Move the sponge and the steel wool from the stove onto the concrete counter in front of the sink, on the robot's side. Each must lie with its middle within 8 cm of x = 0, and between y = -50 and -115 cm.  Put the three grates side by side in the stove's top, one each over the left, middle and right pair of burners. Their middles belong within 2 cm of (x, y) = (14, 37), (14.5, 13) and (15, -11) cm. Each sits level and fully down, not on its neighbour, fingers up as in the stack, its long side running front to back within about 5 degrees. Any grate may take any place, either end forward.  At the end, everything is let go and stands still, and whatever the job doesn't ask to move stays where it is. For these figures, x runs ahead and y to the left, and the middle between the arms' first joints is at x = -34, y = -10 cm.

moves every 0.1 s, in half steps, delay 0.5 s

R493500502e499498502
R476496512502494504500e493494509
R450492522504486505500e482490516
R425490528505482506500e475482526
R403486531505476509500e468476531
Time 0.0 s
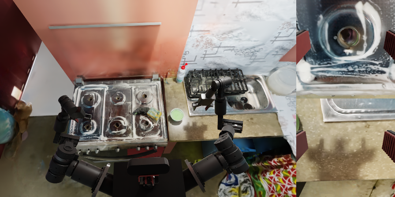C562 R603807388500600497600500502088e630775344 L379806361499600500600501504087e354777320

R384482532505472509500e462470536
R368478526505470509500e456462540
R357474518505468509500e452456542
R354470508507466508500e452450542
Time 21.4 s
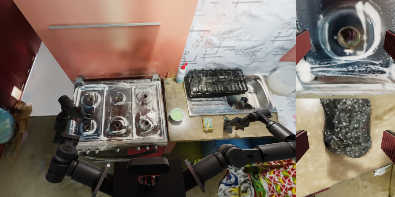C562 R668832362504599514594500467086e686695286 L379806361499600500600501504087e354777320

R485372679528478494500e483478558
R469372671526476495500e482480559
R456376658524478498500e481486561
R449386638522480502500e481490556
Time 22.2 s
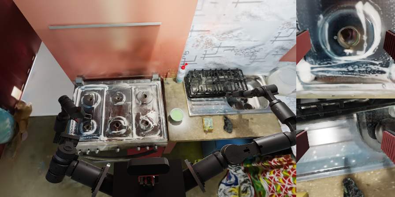C562 R665790423504589545600499495086e681687304 L379806361499600500600501504087e354777320

R498498503
hold
hold
hold
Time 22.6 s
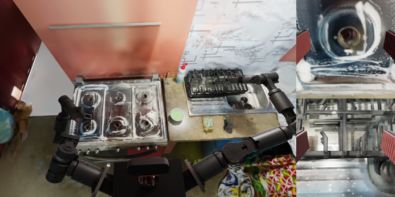C562 R657774441498584554600499505086e678686311 L379806361499600500600501504087e354777320

R496516515e495500514
R488560551502498501500e479504557
R486616586e461518596
R498662590500500500500e452542614
R512666570501502498500e455560600
R517626534e472550562
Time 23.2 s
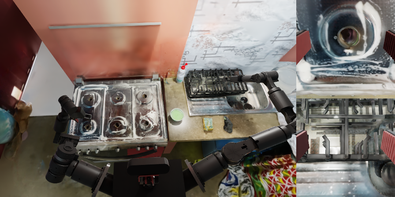C562 R656775442498584554600500505086e676687317 L379806361499600500600501504087e354777320

R508558509e489524524
R502514501
hold
hold
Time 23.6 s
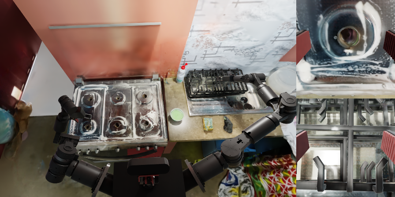C562 R655802460497583556600500506086e670692332 L379806361499600500600501504087e354777320

hold
R500500500500502500460
R502500501500502500460
R500500500501500498460
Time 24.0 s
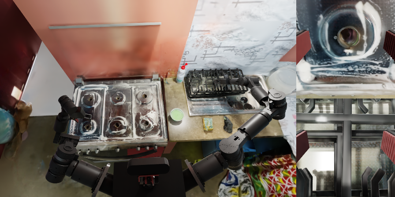C562 R656810461497583556600499506086e667697338 L379806361499600500600501504087e354777320

R500500500500500500460
R500500500500500500465
R500500500502502501478
R500500500500500500491
R500500500500500500491
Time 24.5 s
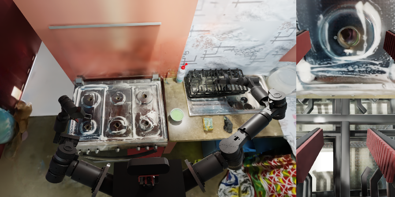C562 R657809461498583556600499504036e667697338 L379806361499600500600501504087e354777320

R500500500500500500491
R500490500
R500476500
R500472500
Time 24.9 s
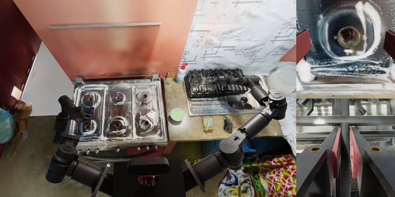C562 R657809461498583556600500504011e667697337 L379806361499600500600501504087e354777320

R499466504
R501462508
R500468513
R498472503
R496470495
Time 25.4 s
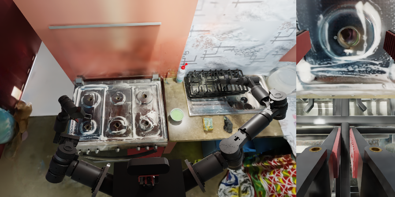C562 R656809459498584554600499505010e668696337 L379806361499600500600501504087e354777320

R497468490
R498474496
R499482504
R500488510
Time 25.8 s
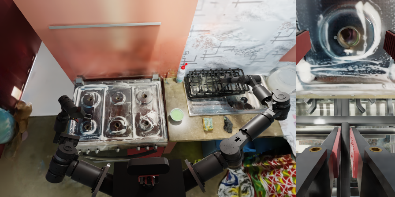C562 R656804458498584554600499505010e669694335 L379806361499600500600501504087e354777320

R498490509
R498488509
R500490510
R499492507
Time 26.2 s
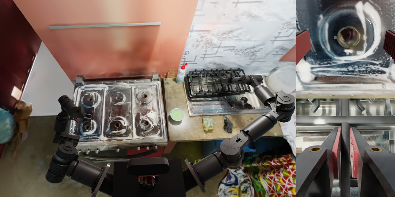C562 R656801455498584554600499505010e670692332 L379806361499600500600501504087e354777320

R499494504
hold
hold
hold
hold
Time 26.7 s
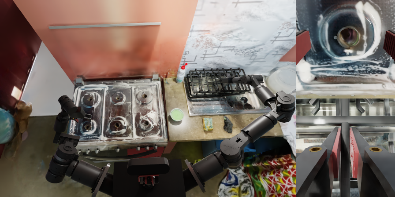C562 R656800456498584554600499504010e670692332 L379806361499600500600501504087e354777320

R508486476498500499491e509488482
R525456423490500500491e527470440
R538442380484502501491e537464407
R534456397487504500491e531476418
R516480454e514492463
R499492492
R497498500
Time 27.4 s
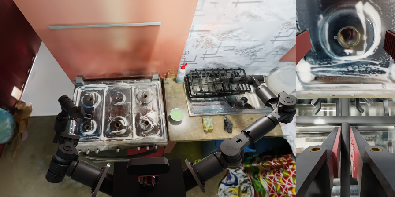C562 R659795446498586550600499505010e673689325 L379806361499600500600501504087e354777320

hold
hold
hold
hold
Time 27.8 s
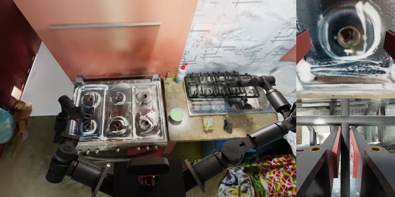C562 R662790436499588547600499503010e676686316 L379806361499600500600501504087e354777320

R484502495497494500491e500500500
R441500482494480501491e500502500
R389496464492462501491e502504501
R343488444490444503491e502504501
R317482419489432501491e500504503
R309474397490424500491e500506503
R318464379492418501491e500506503
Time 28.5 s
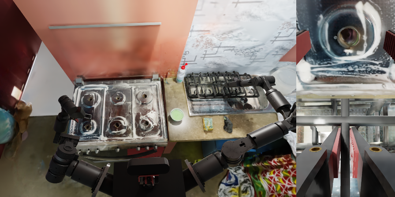C562 R658790435497589545600499509010e676686316 L379806361499600500600501504087e354777320

R338460369494416501491e500506503
R367462368497422500491e500504503
R400466381498434499491e500504503
R432474404498450499491e500502503
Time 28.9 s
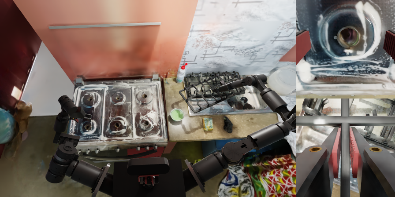C562 R622787417477592531583502556010e677687317 L379806361499600500600501504087e354777320

R461482442500470500491e500502500
R486492476500490500491e500500500
R496498495
hold
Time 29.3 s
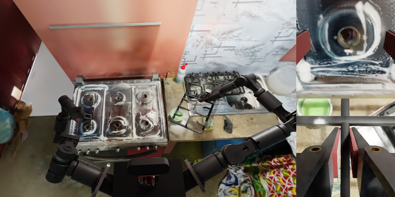C562 R594779390465593511537503593010e677688317 L379806361499600500600501504087e354777320

R498502496
R498500496
R498500496
R498500496
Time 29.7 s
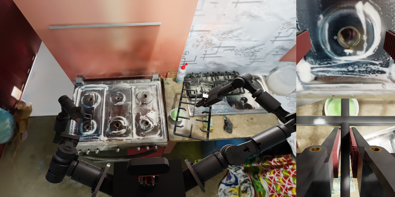C562 R590777383464593507526503597010e677688317 L379806361499600500600501504087e354777320

hold
hold
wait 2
R490502503499500502491e497500508
R462506506498496506491e486498527
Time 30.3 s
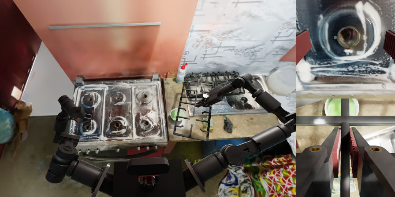C562 R590777383464593506525503597010e676688318 L379806361499600500600501504087e354777320

R427510512497490510491e472496552
R395516515495484514491e455496577
R370524518495482514491e438494593
R351530519495482514491e420494603
R340536517495482514491e403494605
R337544515496484512491e389496601
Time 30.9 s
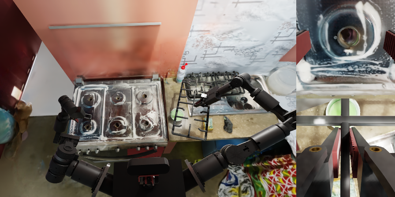C562 R582778385460592504522505597010e673688324 L379806361499600500600501504087e354777320

R339552514500486510491e379498591
R345556514504486505491e370500579
R356556509506488502491e366502565
R367552508509490502491e374502549
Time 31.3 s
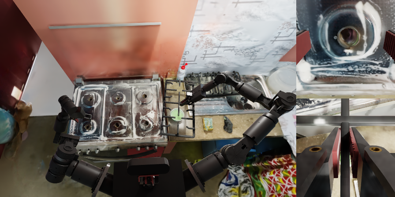C562 R548785389450586494507511599010e654687345 L379806361499600500600501504087e354777320

R384546506509490502491e385504534
R407540506510492500491e402504522
R431530504508494499491e426504514
R460516502506496499491e457502507
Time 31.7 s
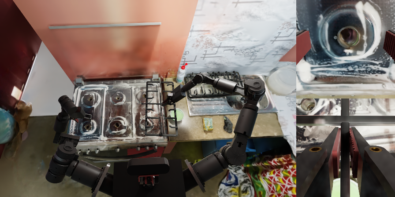C562 R521795392447584492499508600010e633687359 L379806361499600500600501504087e354777320

R484506501e483500502
hold
hold
hold
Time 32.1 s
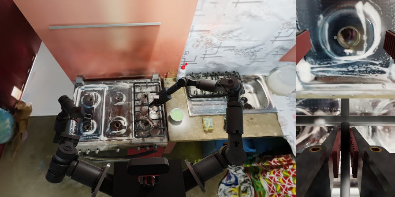C562 R501804394447584495492501600010e614687365 L379806361499600500600501504087e354777320

hold
hold
hold
R498508503
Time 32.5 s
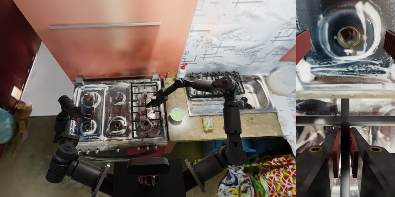C562 R499804394447585495492500600010e609688365 L379806361499600500600501504087e354777320

R495518504
R495522504
R496520502e507536511
R496518502e511538509
R498516503
R498516503
R496514502
R497512500
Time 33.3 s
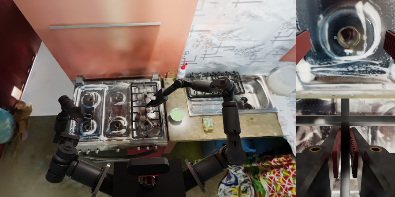C562 R498808395447585496491500600010e609691366 L379806361499600500600501504087e354777320

R497508500
R497508500
R500508500e505518504
R500508500e508518503
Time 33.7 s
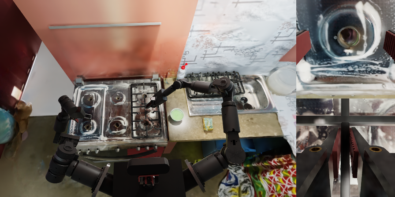C562 R497811395447585496492500600010e609695367 L379806361499600500600501504087e354777320

R500508500
R498506499
R500504500
R500504503
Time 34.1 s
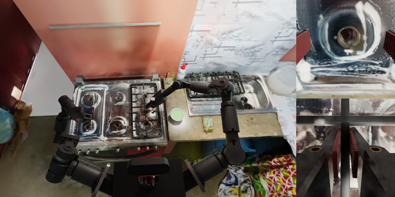C562 R497813396447585496492500600010e609697368 L379806361499600500600501504087e354777320

R500504503
R499504502
R500504500
R500504500
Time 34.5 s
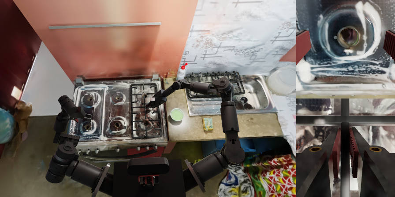C562 R497814396447585496492500600010e610699368 L379806361499600500600501504087e354777320

R499502502
R502504501
R503504500
R503504500
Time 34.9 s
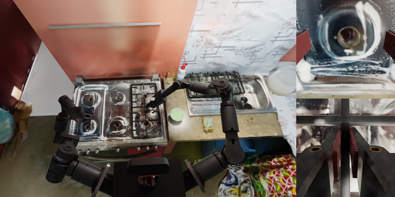C562 R497815397447584496492500600011e609700368 L379806361499600500600501504087e354777320

R503506500
R503506500
R504506501
R504506501
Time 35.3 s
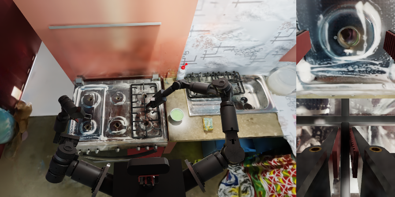C562 R497815397446584495492500600011e609701368 L379806361499600500600501504087e354777320

R503506500
R503506500
R503504500
R503504500
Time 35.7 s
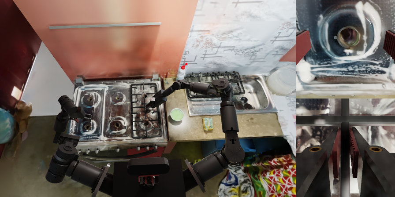C562 R497815397446584495492500600011e610701368 L379806361499600500600501504087e354777320

R503506500
R504506501
R503504500
R503506500
R504506501
R504504501
R503506500
R503506500
R503504500
R502502501500500500537
R500498500500500500537
R501498498498500499531
R500500500500500500511
R500500500
hold
R504506495
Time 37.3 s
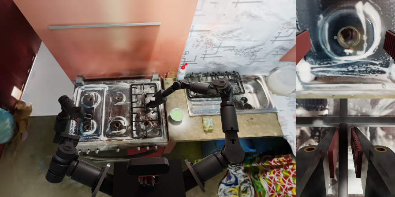C562 R497815398445584496492499600035e610701368 L379806361499600500600501504087e354777320

R504506495
R502504494
R532462502e529472492
R588386505e582424470
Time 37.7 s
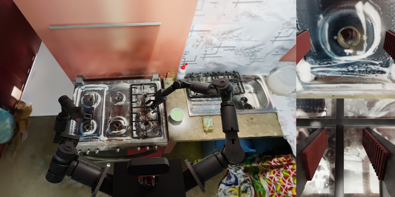C562 R496814398445584496492499600046e610700368 L379806361499600500600501504087e354777320

R603374501e595418460
R560436501e551458476
R519492495
R509508495
R508510496
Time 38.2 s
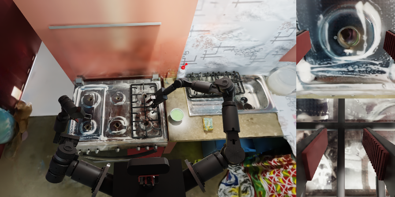C562 R503802399445583496492500600046e615696367 L379806361499600500600501504087e354777320

R506510495
R505506496
R504504498
hold
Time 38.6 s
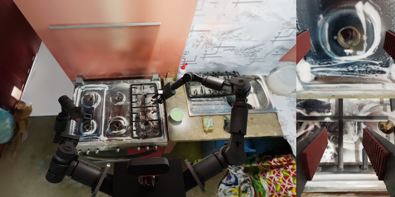C562 R509792400444583497492499600046e624688363 L379806361499600500600501504087e354777320

hold
hold
hold
R506502505498504499500e503500500
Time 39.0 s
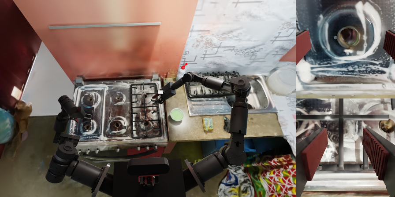C562 R510793399445583496493499600046e625688362 L379806361499600500600501504087e354777320

R525506520496514499500e518506496
R553508539493524499500e542514492
R584512558492536501500e565520485
R612516574492548501500e582522475
R642518585490556500500e594522464
R671516590490560500500e599520451
R698514591493566499500e602514437
R723510585497570498500e599504425
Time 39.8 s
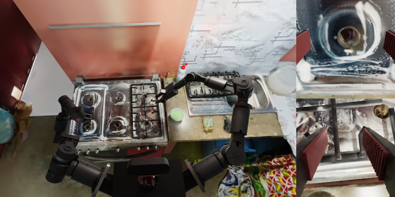C562 R523796408445584503515506599046e635691359 L379806361499600500600501504087e354777320

R740500575499570494500e592494414
R752486564502570494500e580486410
R754474548506566492500e568478406
R745462531507562491500e553470409
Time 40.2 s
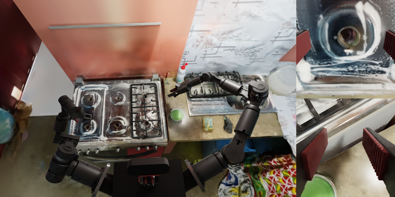C562 R560799427452585522559512580046e653693349 L379806361499600500600501504087e354777320

R727452517509556489500e539466417
R699446508510546490500e528466425
R661446501510536490500e518468438
R621458495509528492500e508472453
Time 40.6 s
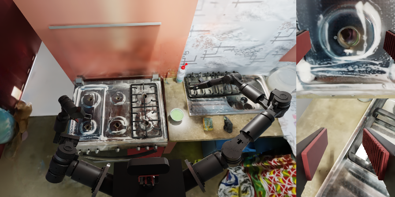C562 R611796440473586543591509540046e669691332 L379806361499600500600501504087e354777320

R571474494505516494500e504482472
R527490498e500494490
R504496501
hold
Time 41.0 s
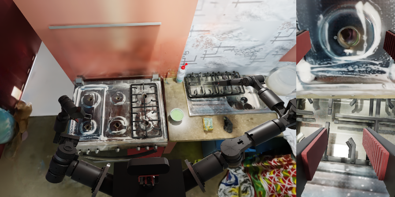C562 R649786442494584555600501509046e675685319 L379806361499600500600501504087e354777320

hold
hold
L506500505501504498500e500498503
L526498518501514496500e506496512
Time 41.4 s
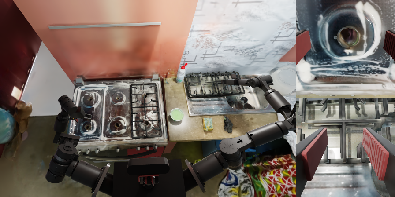C562 R656783442499583556600499504046e676683315 L379806361499600500600501504087e354777320

L555496533503528492500e512490524
L583492547507540488500e517484534
L604486555508548483500e524478541
L620482561509556482500e528472549
L635476562512562481500e529466553
L645468557515564481500e533460556
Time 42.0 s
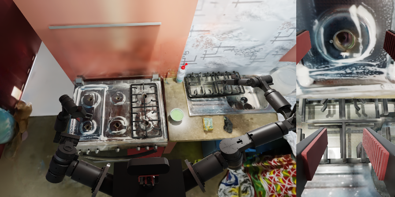C562 R656783442499583556600499504046e676683315 L385805365502600502600498492087e355776323

L651460554516564479500e535456555
L650456548519562479500e537454554
L646452543519558479500e536452548
L636450537519554482500e536450545
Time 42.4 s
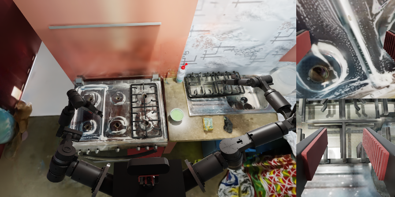C562 R656783442499583556600499504046e676683315 L414801379519598505582487445087e361769333

L625448531521548483500e534450541
L612450529521542483500e529454535
L594454525518536486500e525458527
L574460519514528488500e521464522
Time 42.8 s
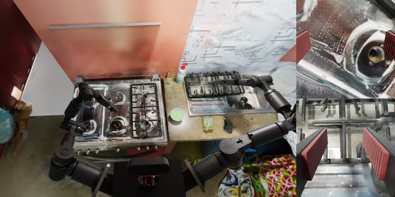C562 R656783442499583556600499504046e676683315 L442793387535594505550486414087e367762342

L555470515512518491500e515474514
L531482509506510495500e508484509
L510494503e505494504
hold
